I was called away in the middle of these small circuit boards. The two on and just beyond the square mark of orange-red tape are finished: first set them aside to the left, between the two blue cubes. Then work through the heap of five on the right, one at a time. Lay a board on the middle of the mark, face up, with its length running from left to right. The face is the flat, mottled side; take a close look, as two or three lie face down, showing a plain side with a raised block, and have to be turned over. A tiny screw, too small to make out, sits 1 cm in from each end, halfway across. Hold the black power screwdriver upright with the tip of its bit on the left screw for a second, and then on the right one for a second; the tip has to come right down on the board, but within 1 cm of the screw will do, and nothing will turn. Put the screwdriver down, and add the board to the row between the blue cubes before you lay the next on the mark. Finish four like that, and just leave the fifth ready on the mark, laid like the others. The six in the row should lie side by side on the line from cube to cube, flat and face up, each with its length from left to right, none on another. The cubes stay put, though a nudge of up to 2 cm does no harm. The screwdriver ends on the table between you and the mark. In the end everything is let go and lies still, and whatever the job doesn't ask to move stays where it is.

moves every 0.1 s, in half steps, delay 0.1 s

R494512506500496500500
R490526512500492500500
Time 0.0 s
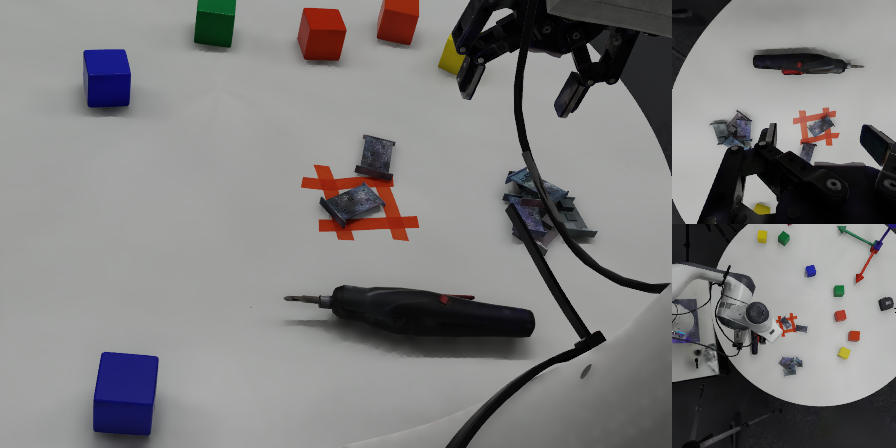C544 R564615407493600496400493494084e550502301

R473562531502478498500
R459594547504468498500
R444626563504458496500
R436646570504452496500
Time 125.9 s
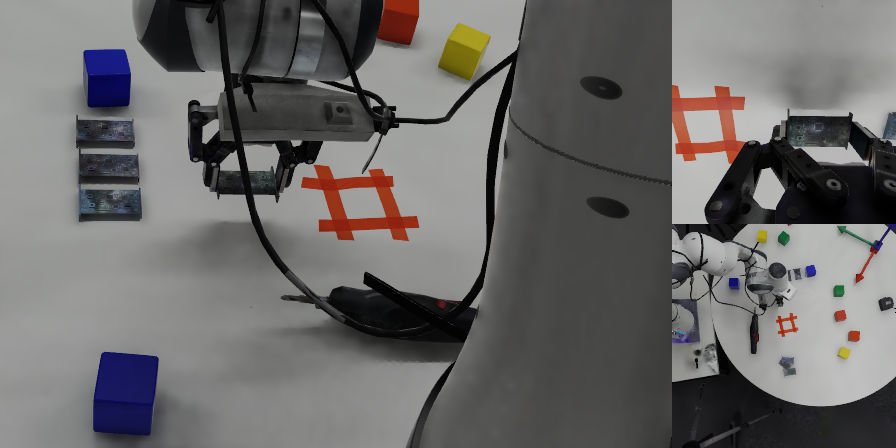C544 R505663418499600499402499480064e527518337

R362486416502506498490
R384494429502506496490
R406504440502506496490
R445522461502504496490
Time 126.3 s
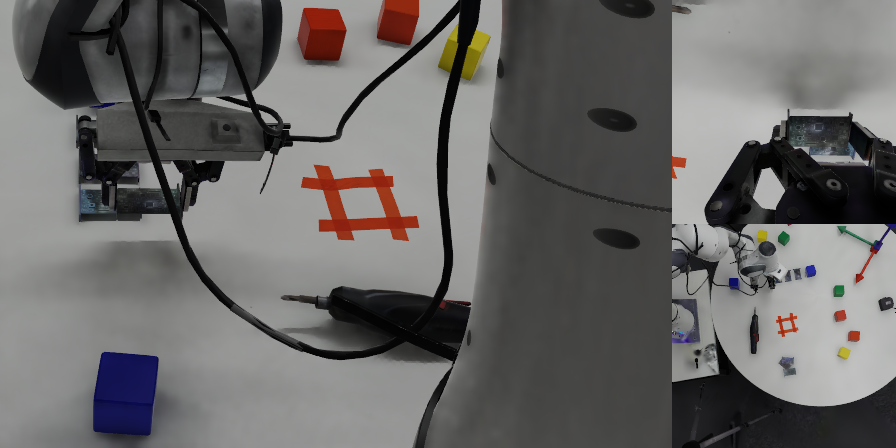C544 R483663408499600499402498480064e521518333

R477540477502504496490
R498552490502504496490
R508560496502506496490
R506550496500506496490
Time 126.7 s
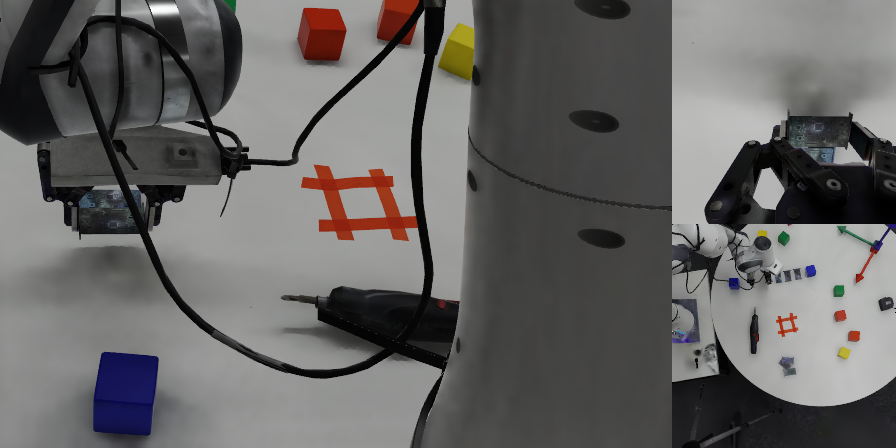C544 R480668405499600499402499480064e518519334

R502536498
R498518500
R496506504
R496500506
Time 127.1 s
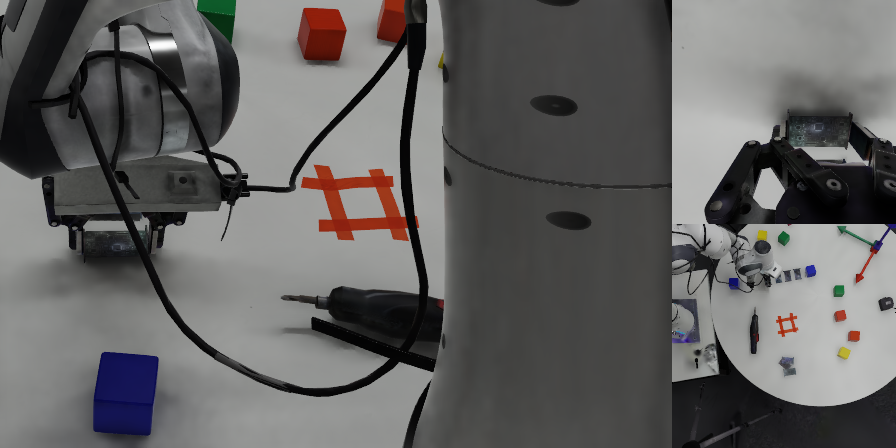C544 R481674404500600499402500480064e516522336

R496498506
R496498504
R498500502
hold
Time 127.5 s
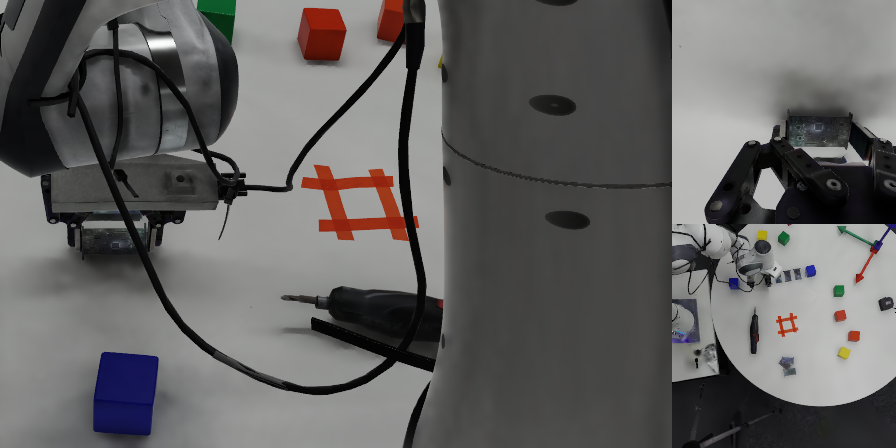C544 R480673405500600499402500482064e516523336

hold
hold
hold
hold
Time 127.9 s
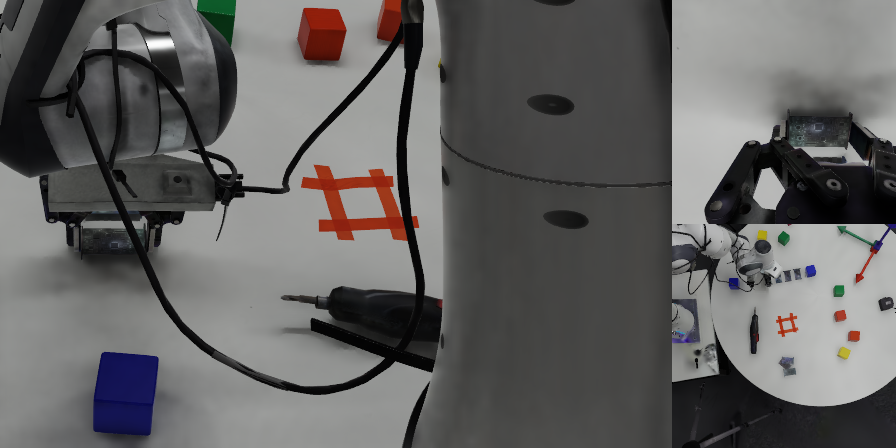C544 R480674405500600499401500483064e515523337

hold
hold
R504498502
hold
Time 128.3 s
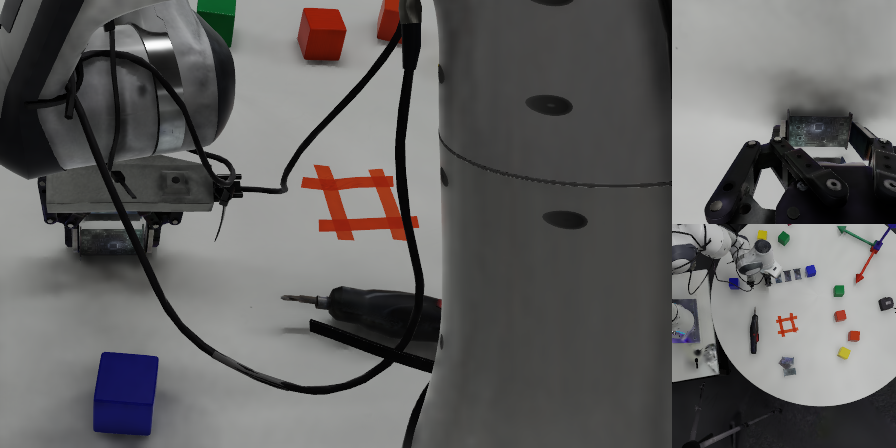C544 R480674405500600499402500482064e515523337

hold
hold
hold
hold
R500500498500500500521
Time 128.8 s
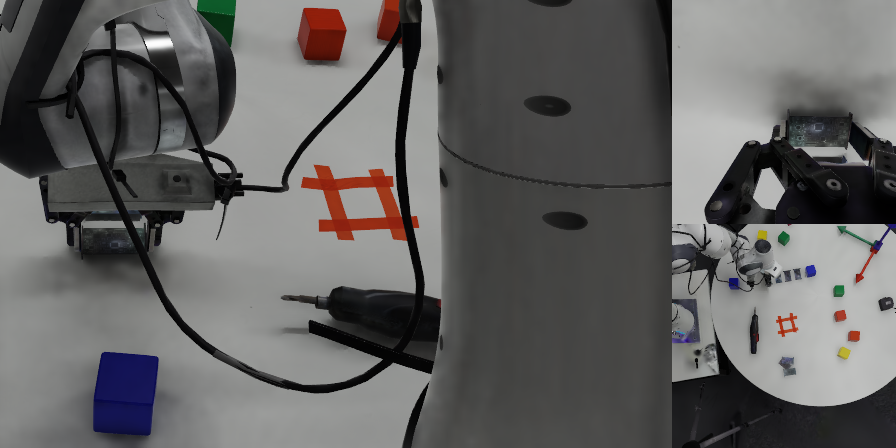C544 R480674405500600499402500482064e515523336

R500500500500500500521
R500500500500500500521
R500500500500500500515
R500500500500500500507
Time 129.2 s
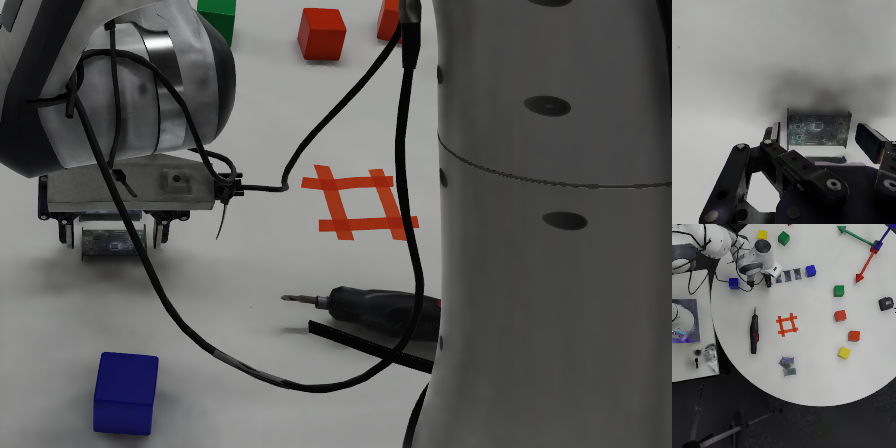C544 R480674405500600499402500482081e515523336

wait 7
R500486500
R500470500
R504438500
R510408500502502500500
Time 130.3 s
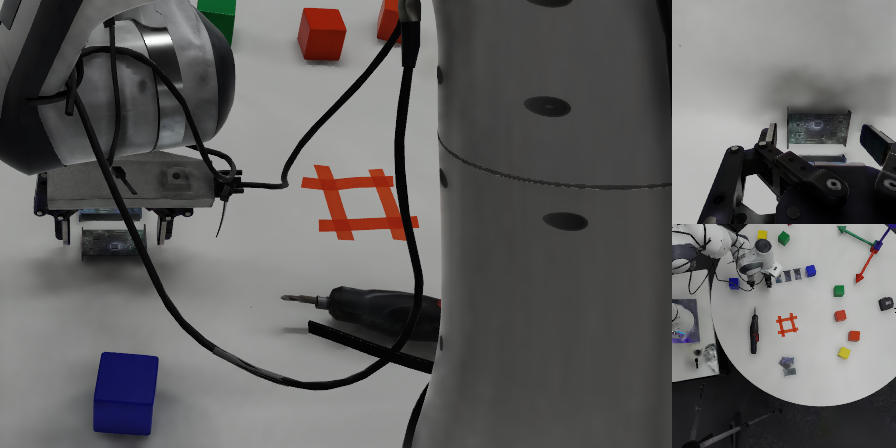C544 R480673405501600499402501482085e516522336

R540406505504512498500
R568418508506522498500
R610446511508536494500
R642470514510544492500
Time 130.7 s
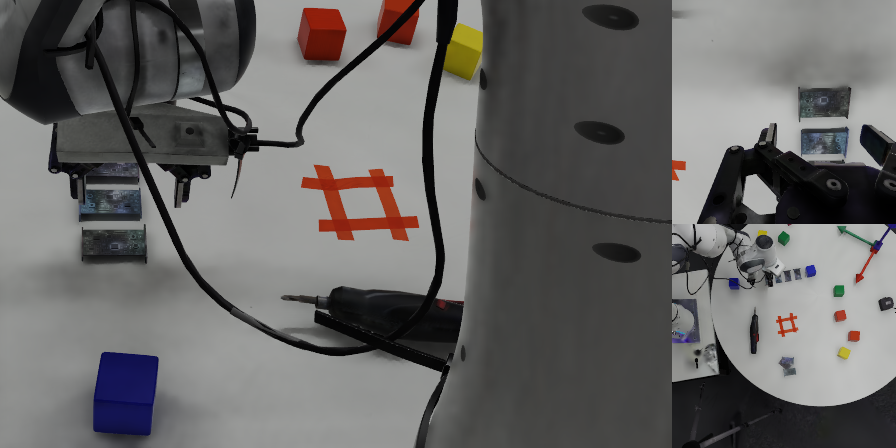C544 R485662409502600502401503489085e519517331

R658484516512550490500
R660488518514554490500
R655490522516554492500
R651490524516554492500
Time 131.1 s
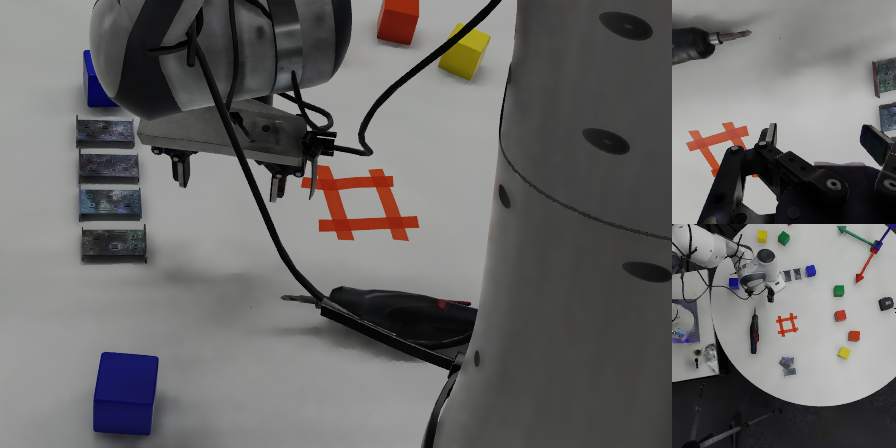C544 R510659415511599505402510516085e524515330

R649490524516554492500
R647490526518554492500
R647494530518554492500
R647500532518554490500
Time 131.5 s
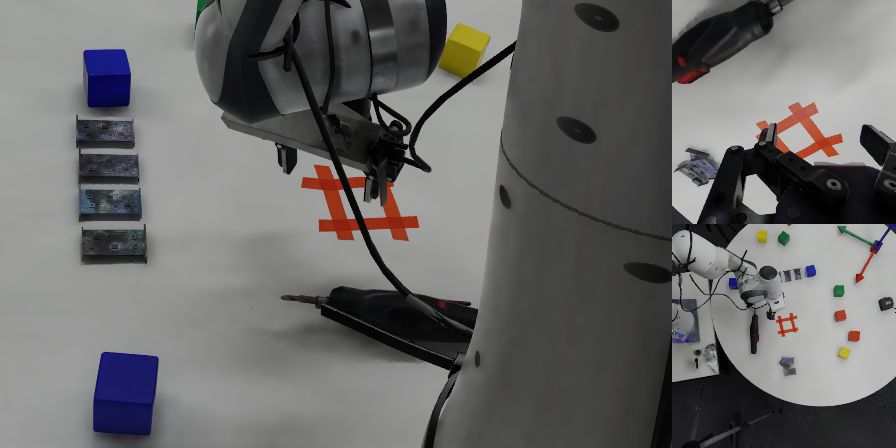C544 R539657421520598508413514548085e528515331

R649504536516554490500
R651506542516554488500
R653508550516554488500
R657508554516554488500
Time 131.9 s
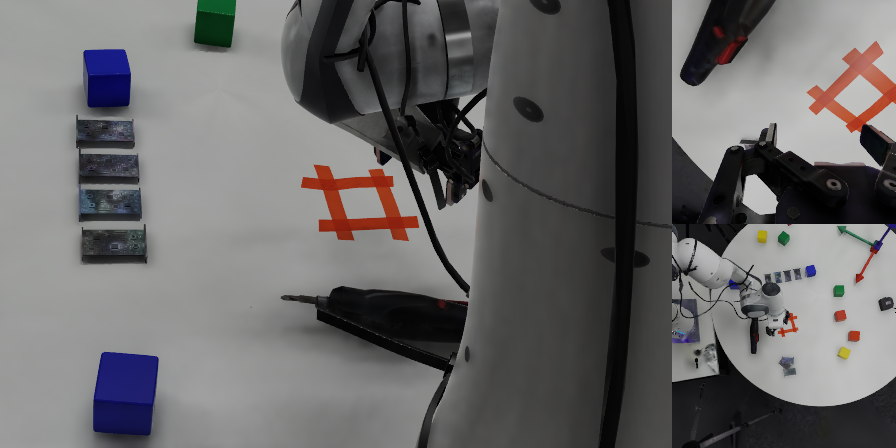C544 R559656425527596508429514569085e529516334

R659510554516554488500
R661512554516554488500
R659514552516556488500
R659514552514556488500
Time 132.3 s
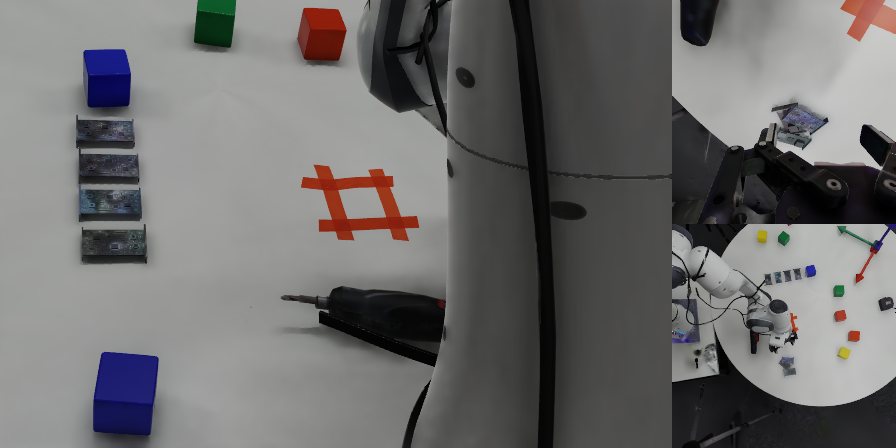C544 R584654432536593507453511587084e530522342

R639520546510550488500
R621526541508542490500
R579540532506528494500
R547554521504518498500
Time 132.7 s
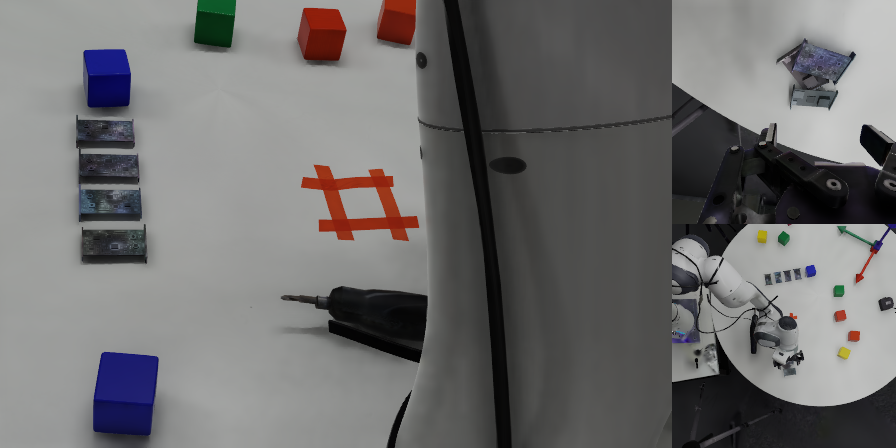C544 R605654437543590504476508597084e531530351

R522554513502510500500
R508550508502506502500
R502538508502504504500
R502528506502502506500
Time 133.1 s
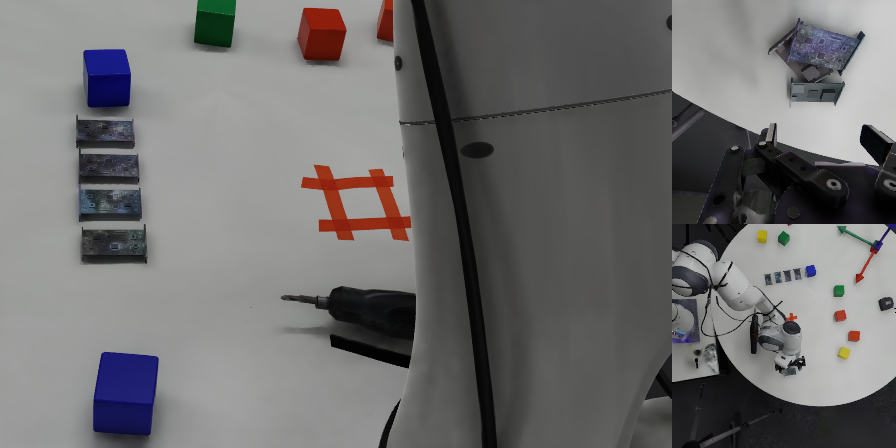C544 R609660439546589501481509598084e531536355

R502520506504502506500
R502516504504502506500
R502516502504502506500
R500516502504502506500
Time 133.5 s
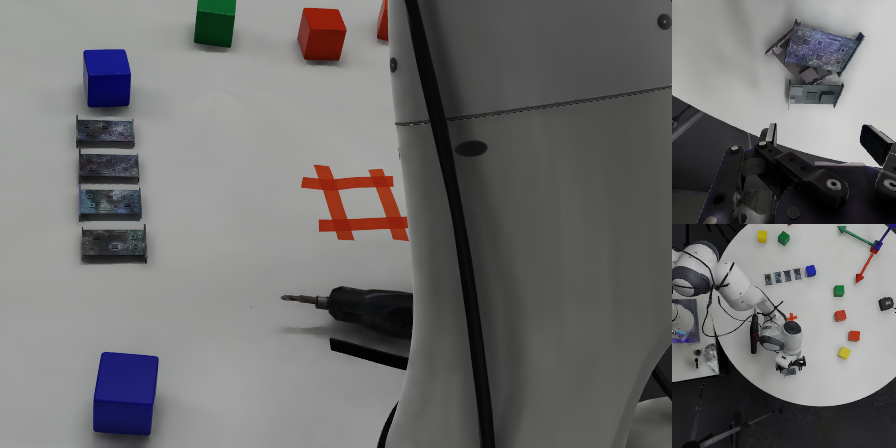C544 R609660439546589501482508598084e531537356

R502514502502500506500
R502510502
R502506504
hold
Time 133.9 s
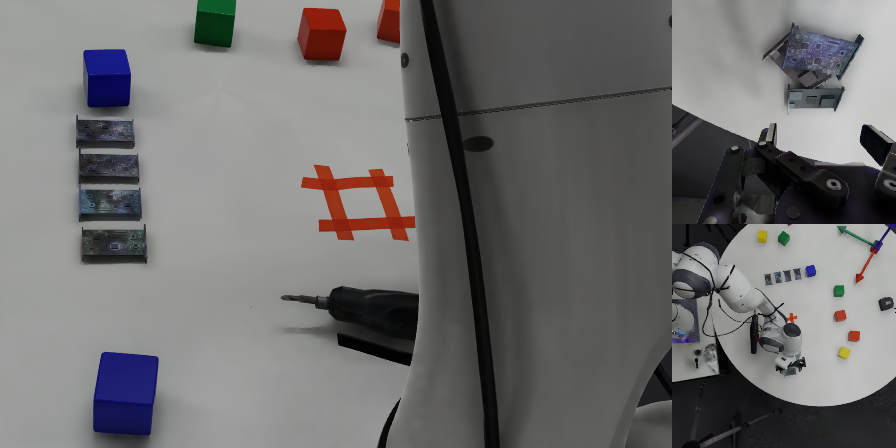C544 R610662439544590501483507598084e532537357

hold
hold
hold
hold
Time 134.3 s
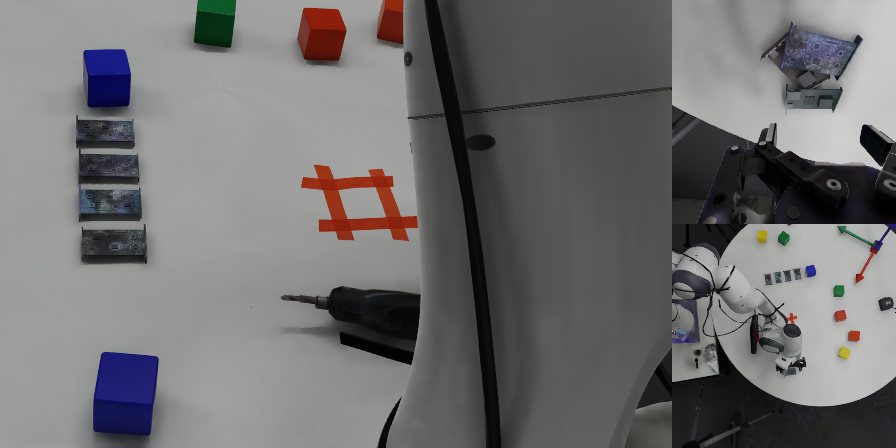C544 R609662440543590502482507598084e533537357

hold
R500502498
R500506498
R500514498
R500524496500500498500
R500532496
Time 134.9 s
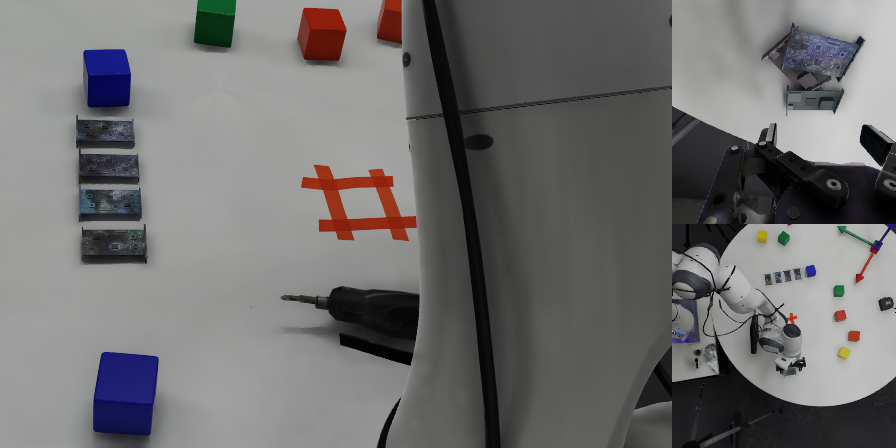C544 R609664440544590502482507598084e532538358

R500540496500502496500
R502540496
R502538498
R502528500
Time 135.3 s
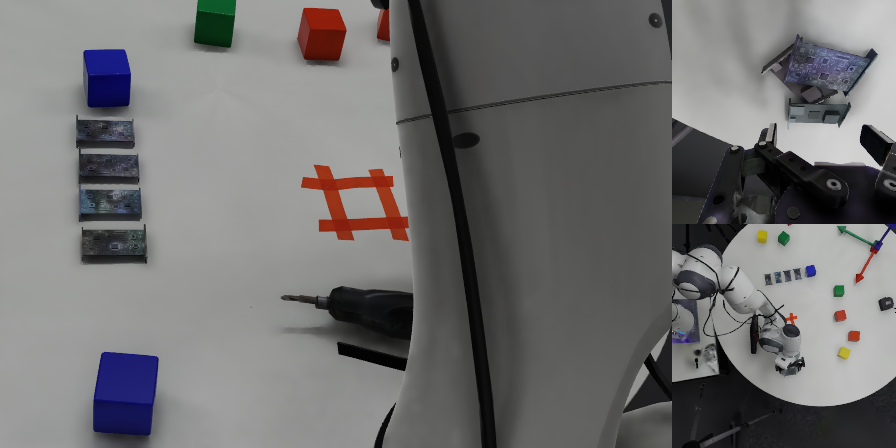C544 R609670438545589501481508598084e531541359

R502520502502504498500
R502510502
R502502504
hold
